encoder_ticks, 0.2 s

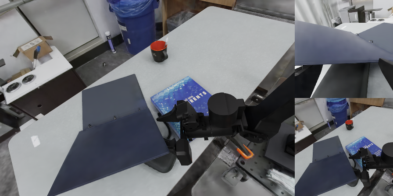R joints 28 105 20 70 -5 13, 347 201 116, 81 53 -25, 48 -85 -24, 85. Camera 228 323 516, 45 -40 -80, -79 -60 -14
2364,3239,2273,2847,1989,2191,85

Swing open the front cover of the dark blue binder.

2383,3278,2270,2875,2014,2173,86
